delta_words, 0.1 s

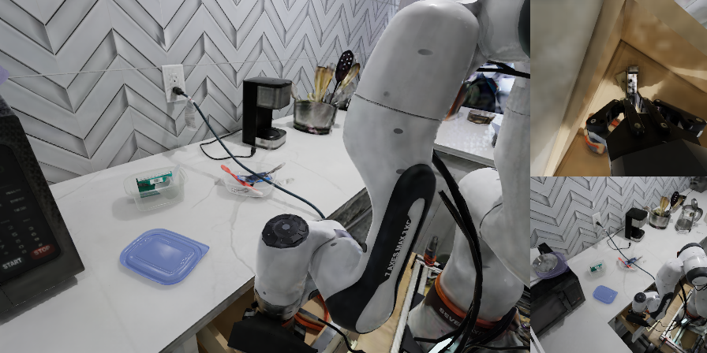R 47 608 291, 0 100 0, -96 0 28, 19. Camera 446, 3 52 86, 100 -5 0

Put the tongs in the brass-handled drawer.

R open 16
